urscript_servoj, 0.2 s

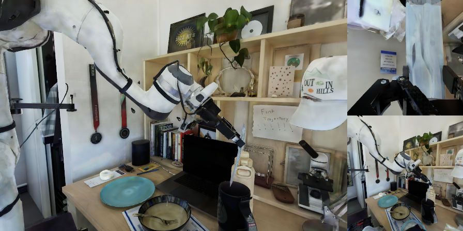R joints -5 -2 -15 -124 -62 145 85, 590 -288 348, 35 -64 -68, 87 49 -2, 51. Camera 73 -536 498, 67 74 -12, 74 -67 1
servoj([-0.0893, -0.0332, -0.2557, -2.1555, -1.0846, 2.5307, 1.4802])
rq_move(107)

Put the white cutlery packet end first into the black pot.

servoj([-0.0979, 0.0244, -0.2642, -2.1626, -1.1626, 2.5971, 1.5746])
rq_move(221)
